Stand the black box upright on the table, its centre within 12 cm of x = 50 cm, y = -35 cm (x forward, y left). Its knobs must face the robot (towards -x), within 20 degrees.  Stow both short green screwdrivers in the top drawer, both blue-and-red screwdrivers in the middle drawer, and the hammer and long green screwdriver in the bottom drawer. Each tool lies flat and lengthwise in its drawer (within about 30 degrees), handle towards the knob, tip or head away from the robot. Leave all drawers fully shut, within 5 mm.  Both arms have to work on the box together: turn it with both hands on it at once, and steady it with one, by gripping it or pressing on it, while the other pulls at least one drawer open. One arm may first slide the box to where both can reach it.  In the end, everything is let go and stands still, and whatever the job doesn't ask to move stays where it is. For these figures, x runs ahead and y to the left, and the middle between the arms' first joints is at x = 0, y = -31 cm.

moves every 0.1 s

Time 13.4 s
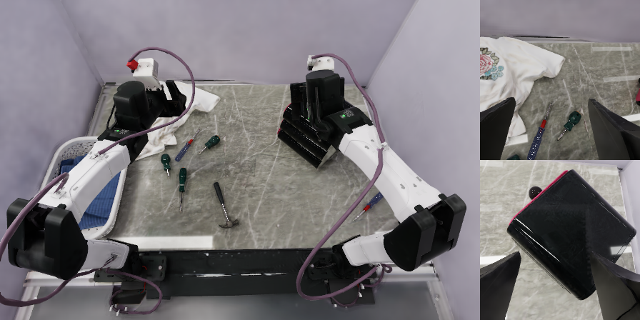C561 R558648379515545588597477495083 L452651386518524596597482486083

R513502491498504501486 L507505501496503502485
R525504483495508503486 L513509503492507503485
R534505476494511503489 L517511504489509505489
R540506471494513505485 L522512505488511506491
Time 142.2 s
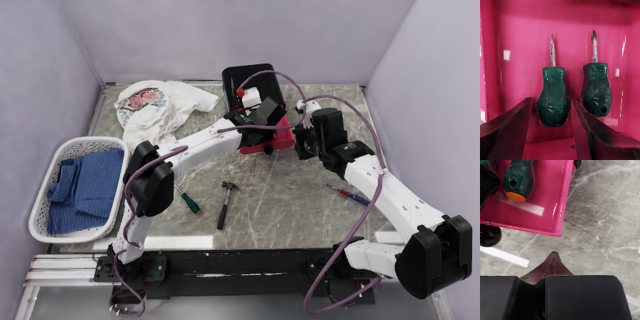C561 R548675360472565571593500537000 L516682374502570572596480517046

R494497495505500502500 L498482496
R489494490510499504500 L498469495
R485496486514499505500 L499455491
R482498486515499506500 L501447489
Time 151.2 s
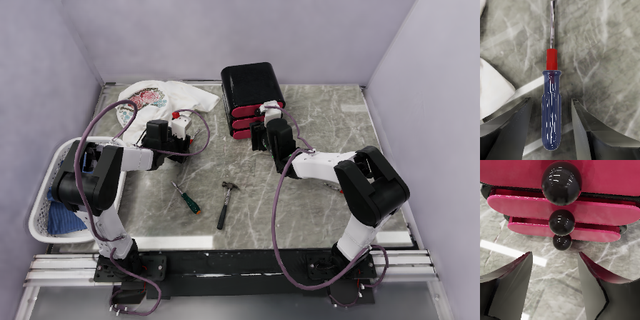C561 R522692384471539588595499532055 L452715379532566568590502455046

hold
L500500500500501500460
L500500501500501500460
L500500500500500500466
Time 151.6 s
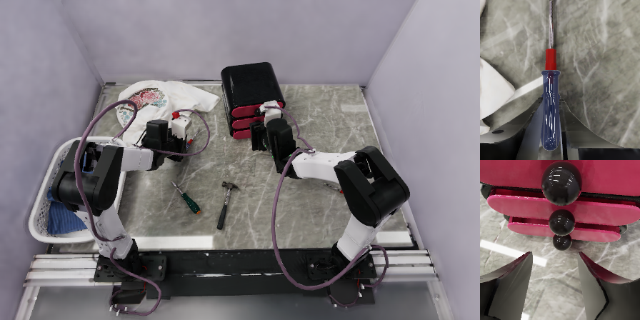C561 R522692384471539588595499532055 L452715379532566568589502455019

L500500501500500500482
L500500501500500500482
L500500501500500500482
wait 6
R497500515500499500500 L500497500
R495500529500497500500 L500494500
R494499534500497500500 L500493500
R494498537 L500484500
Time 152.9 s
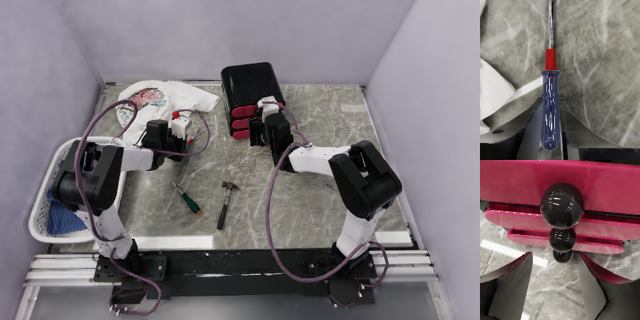C561 R520693389470539587594499533055 L452715379532566568589502455019

R495497532 L500475500
R494497525 L500460500
R495498519 L500446501
R498500512 L500444503504500500490
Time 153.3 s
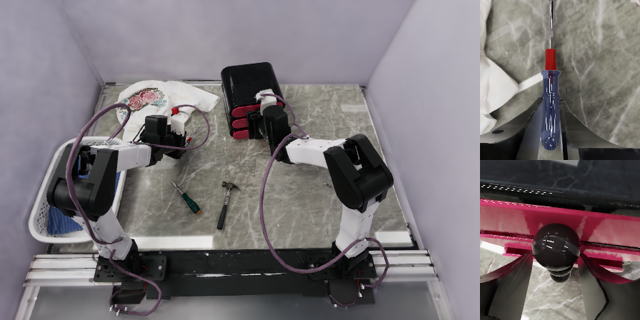C561 R519693395469539587594500534055 L452709379532567566589501455019

R499499510 L500457502504500500490
R499497511 L500477498
R500497510501499500493 L499490495
R500496510501500500493 L500491497
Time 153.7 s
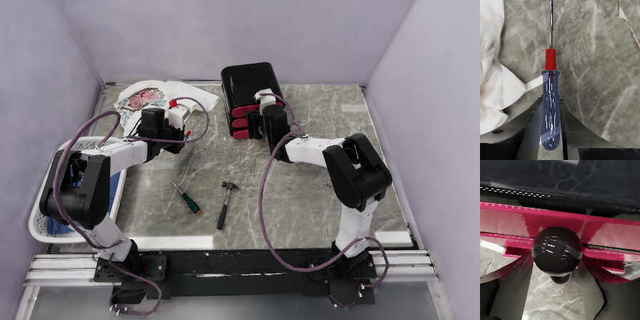C561 R518693396469540586594499534053 L452703380532567567589502455019

R500496507501500500460 L500489499
R500496506501500500460 L501488501
R501497504501500500461 L501487502
R499497502501499501470 L501487503503501500490
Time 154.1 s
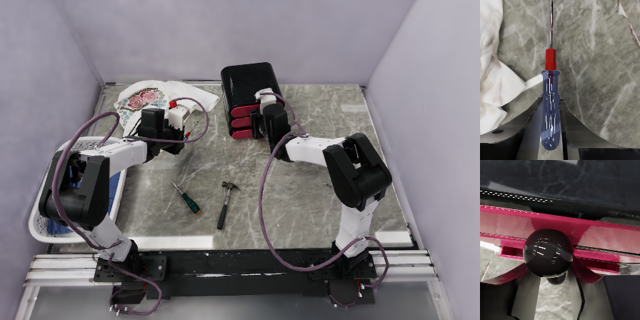C561 R519693396469540586594499534031 L452703379532567567589501455019

R499497501501499501470 L501489503503500500490
R500497499501499501470 L501494503
R503497484
R506498470
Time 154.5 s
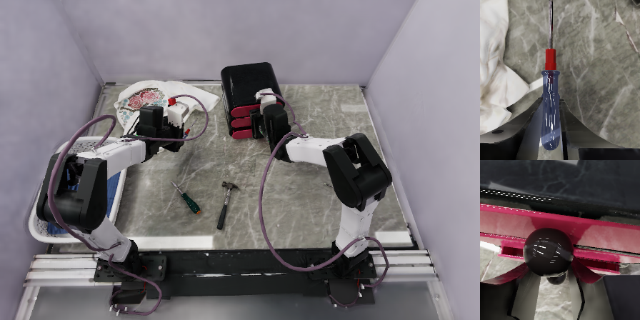C561 R519693396469539586594499534031 L452700380532566568589503455019

R506498468
R509498462
R509498460
R509498455
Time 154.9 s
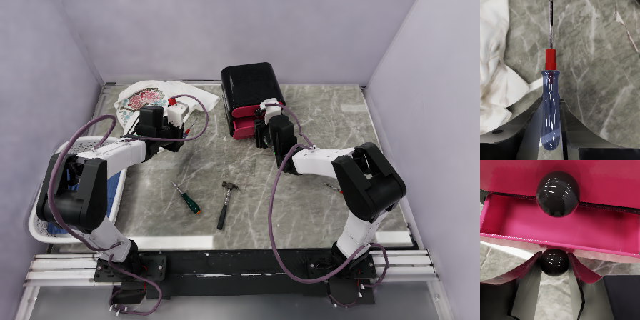C561 R522693385467539586593499536031 L452700380532566568590503456019

R510498452
R510498453
R509497454
R509497454
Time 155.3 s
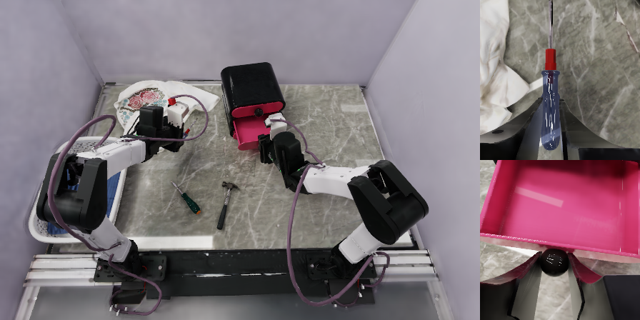C561 R525693370467540586593499536031 L452700380532566568590503456019

R509497454
R509497456
R506497469 L506496487498497499490
R503496483 L511490475496493498490
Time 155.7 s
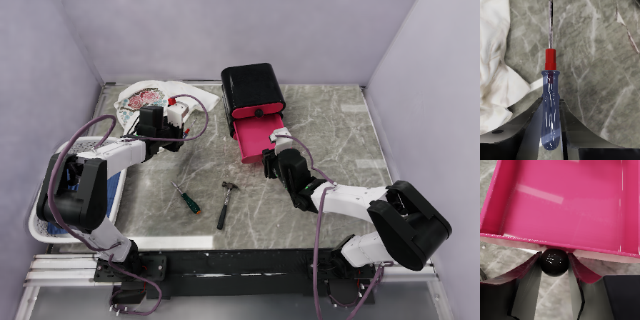C561 R528693359468540586593499536031 L452700380531566569590503457019

R501496494 L515486466495491498490
R500496497 L524481459493489497490
R500496497 L527481459491487497490
R500496498 L525488462489486497490
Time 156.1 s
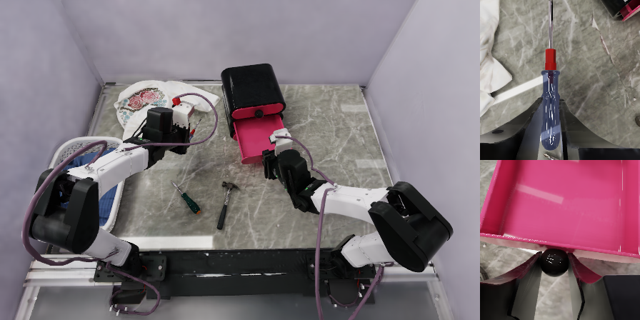C561 R528693358468540586593499536031 L460692371528566570593500463019

R501496499 L525489466488484498490
R501496500 L526483472490483498490
R500496501 L527477478492483497490
R500496502501501501517 L530475480493483497490
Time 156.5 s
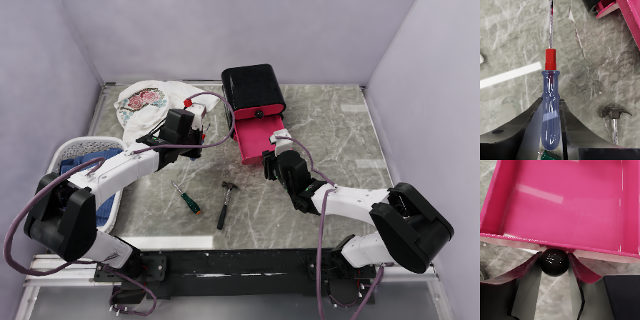C561 R528693358468540586593499536031 L471687365523570567596495473019

R500496503501501501517 L529476482492482497490
R500496503501501501516 L528480483492482498490
R500498502 L530487485491482498490
R500500501 L529495486489482500490
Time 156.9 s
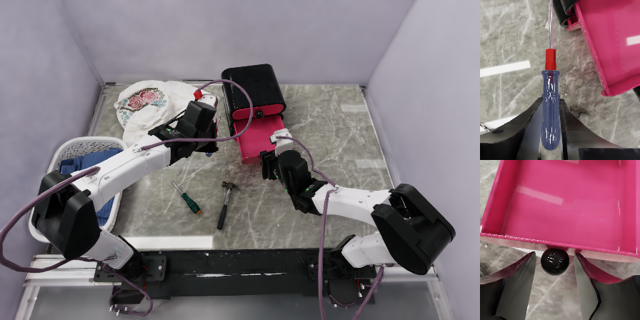C561 R528692358468539586594499535047 L483677362519571568598488484019

R500500500 L527497487489483501490
R501499492 L529496490490483500490
R503498484 L530496492491483500490
R504497479 L529497493491483500490
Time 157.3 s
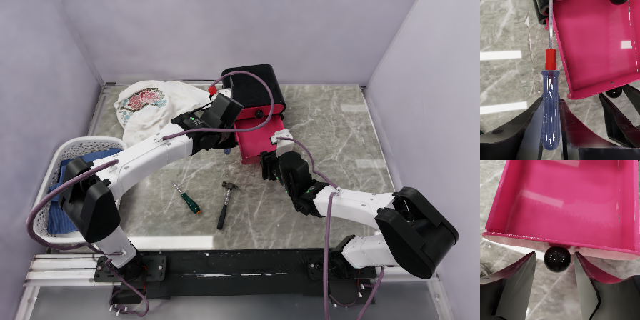C561 R528690356467536587594499535047 L496673362515574566598483497019

R506495479 L531503496491483500490
R507494483497501498500 L531508498491483501490
R507495485496501497500 L528510499492484501490
R520497486493497495500 L524518501492484502490
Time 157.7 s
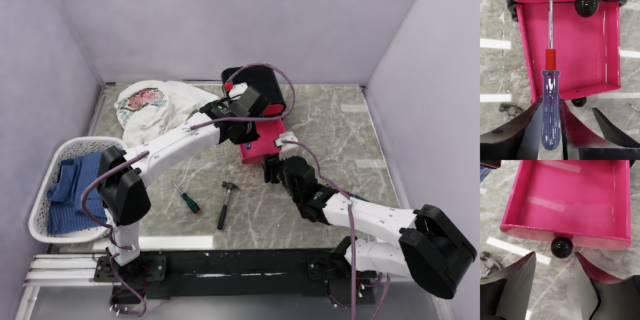C561 R529685351467534588594500535047 L510673365511577563597478510019

R532498487491492494500 L518524503493485502490
R535499488490489494500 L512524503494486502490
R539506487490486493500 L504520500495490503490
R535517482487482491500 L497512496497493504490
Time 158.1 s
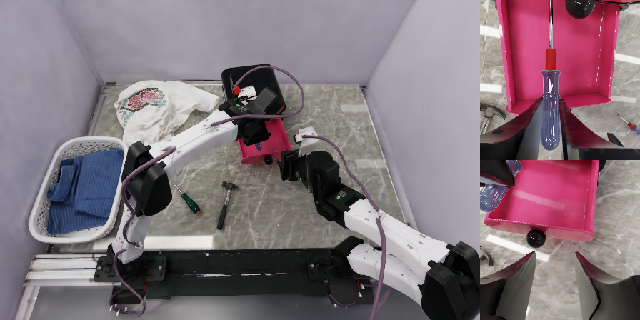C561 R542679350465536587593500537047 L516678367507580560595477521019

R532523480486480491500 L493505495499495504490
R532524478486478492500 L493501494499496504490
R530523476487476493500 L493501494499497504490
R527521476487476494500 L493501494499498505490
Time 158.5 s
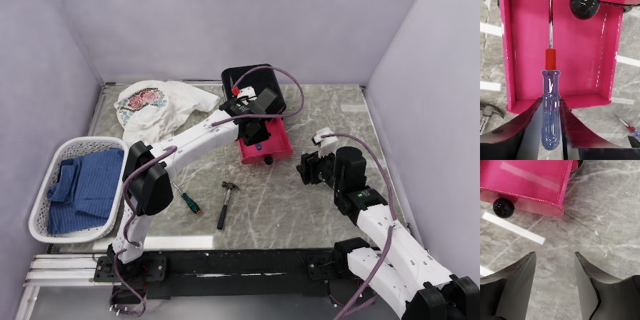C561 R557683348461547579589498545047 L515679367505580559595477523019

R526518476488475495500 L494502495500498504490
R525512477490474497500 L496503496500499504490
R524509480492475498500 L498503497
R524511479492474498500 L499502498
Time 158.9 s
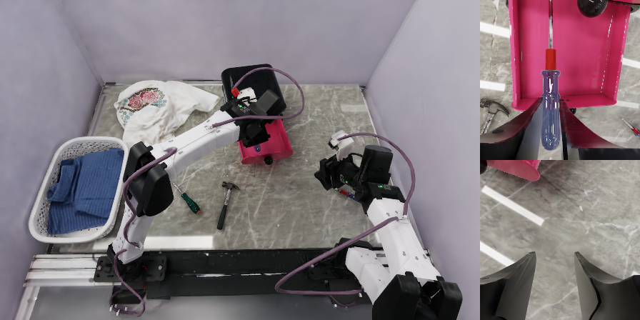C561 R569686345457555571584497554047 L514679366502580560595480524019

R523512478492474499500 L499502500
R522511479493475500500
R523511479494476501500
R523510479494475501500
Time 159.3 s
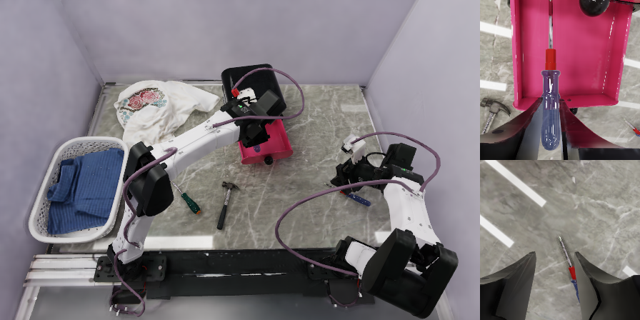C561 R583690341450564558574497567047 L514679366501580559595481525019

R522509480495477502500
R522509481496478502500
R519509481497480503500
R516508482497482504500
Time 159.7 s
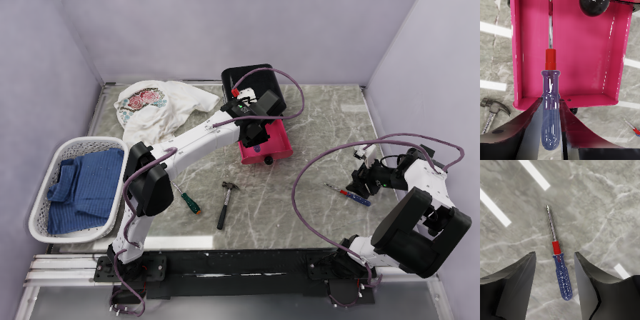C561 R593694339446569548563497577047 L514679366501580559595481525019

R511506485497485504500
R507507485496487504500
R504508486496489504500
R502508487496492505500
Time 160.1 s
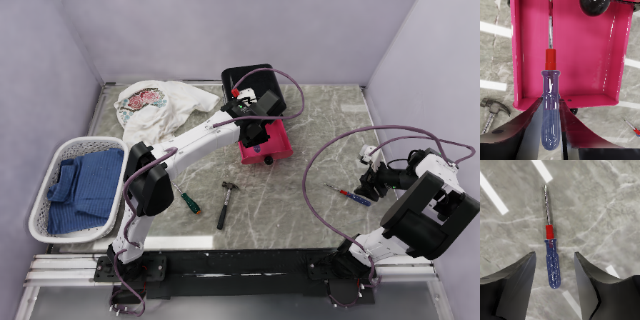C561 R600697337443572540552495585047 L514679366501581559595481525019

R501507489496494505500
R499505490496495506500
R499504491496496506500
R499505491495496507500
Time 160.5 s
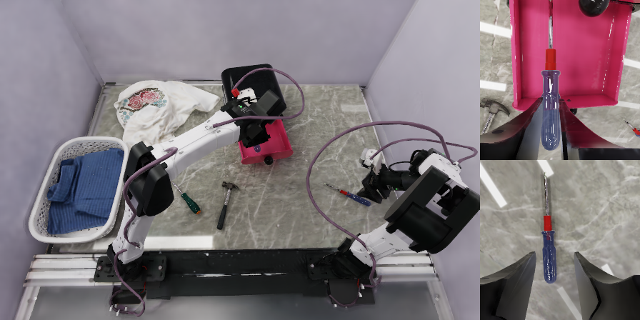C561 R602699336443573537548494588047 L514679366501580559595481525019

R499505490495497507500
R497503491495498507500
R494501491496499508500
R492499492496499508500
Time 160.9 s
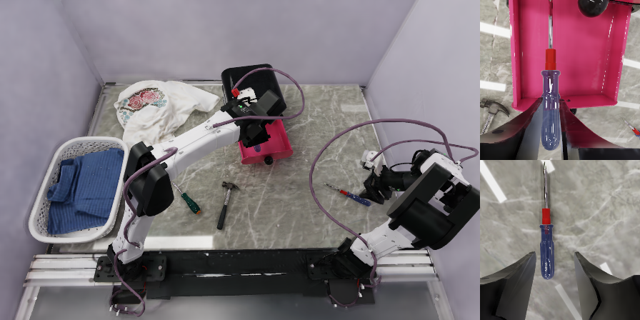C561 R604701336443575535546494589047 L514679366501580560595480525019

R491499492496500509500
R491499492495500509500
R490499492495501509500
R490499493496501509500
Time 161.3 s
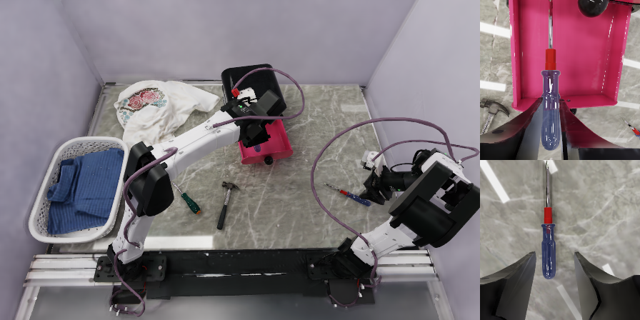C561 R604701335441574533545497589047 L514679366501580560595480525019

R491497494497501507500
R492496496499500506500
R494496499500500504500
R496497501
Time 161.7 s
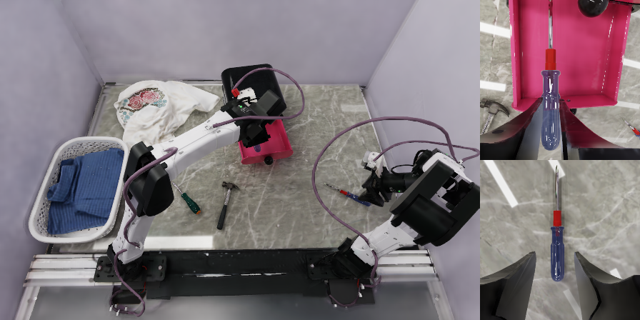C561 R602700333438572531546501589047 L514679366501580560595480525019

R498499502
hold
hold
hold
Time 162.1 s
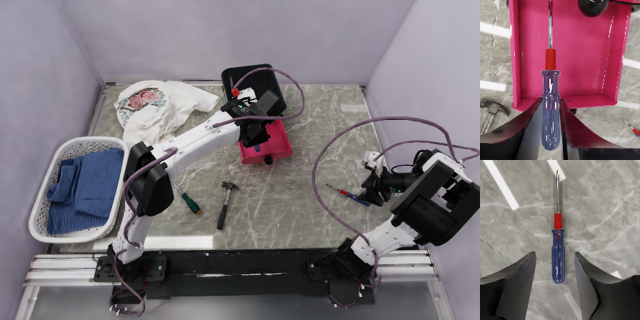C561 R602700333437571531546501589047 L514679366501580560595480525019

hold
R502511500 L504504498
R503520500 L507506497
R504526500 L509508497
R504528498 L510507497
R503521497 L510503497
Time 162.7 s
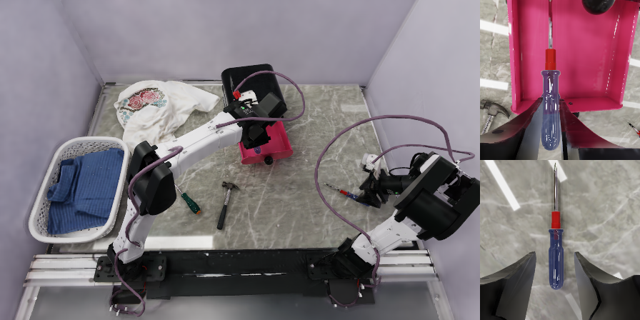C561 R603706334436570531546502589047 L515682366500581558595483525019

R503518498 L509502497
R502516498 L508501498502499498490
R500517497 L507502498502499497490
R499517496 L506505498
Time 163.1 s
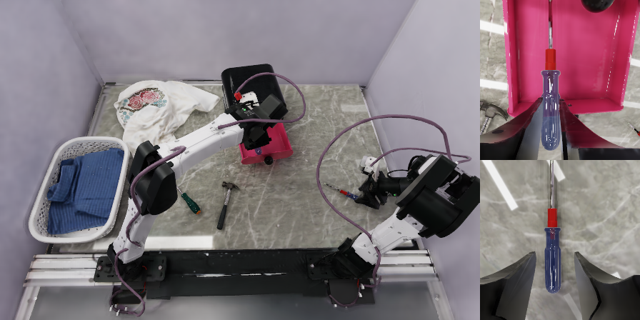C561 R603709334437571532546501589047 L515684366500581558595482524019

R500514496 L505503498
R500513497 L506500498502499498490
R500514497 L506500498502499497490
R499513496 L506501498
